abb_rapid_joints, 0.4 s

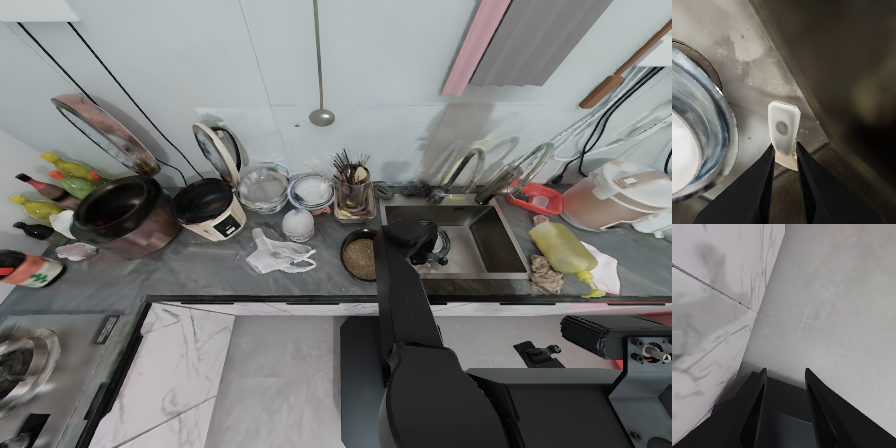R joints 14 20 -30 -33 -48 -5 15, 133 -552 -321, 12 -34 -93, -94 -34 0, 43. L joints 61 6 -108 41 37 -62 -34, 499 -45 -96, -19 1 -98, -82 55 17, 24. Torso joints 60. Base. Camera 216 315 756, 50 1 -87, 0 -100 -1
T_ROB_R: MoveAbsJ [14.3,19.6,-29.8,-32.6,-48.4,-4.6,15.4], vmax, fine, tool0;
T_ROB_R: g_MoveTo 43.5;
T_ROB_L: MoveAbsJ [61.1,6.3,-108.4,40.5,37.1,-61.7,-33.7], vmax, fine, tool0;
T_ROB_L: g_MoveTo 23.9;
Set_torso [60.0];
Set_base [0.0,0.0,0.0];

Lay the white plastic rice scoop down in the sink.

T_ROB_R: g_MoveTo 43.6;
T_ROB_L: MoveAbsJ [59.3,8.1,-109.1,38.0,35.1,-61.4,-31.8], vmax, fine, tool0;
T_ROB_L: g_MoveTo 13.2;
